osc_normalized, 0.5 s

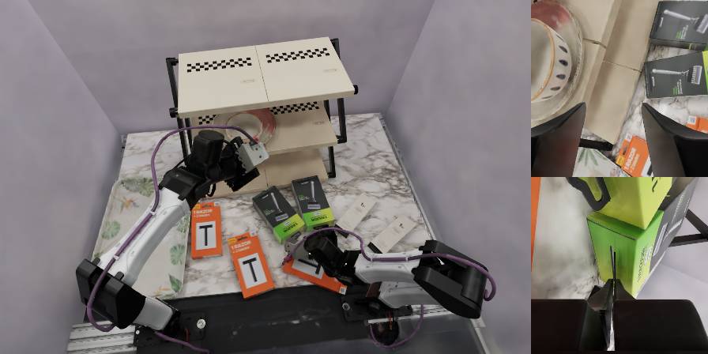R 244 -194 43, 83 8 -56, 55 7 83, 1. L 359 42 279, 55 -66 -52, -83 -38 -40, 61. Camera -140 20 962, 55 -4 -83, -10 -99 -2

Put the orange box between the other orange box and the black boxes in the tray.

[-0.089, -0.022, 0.114, 0.000, 0.000, 0.000, 1.00, -0.240, 0.042, -0.368, 0.024, 0.369, -0.119, -0.60]
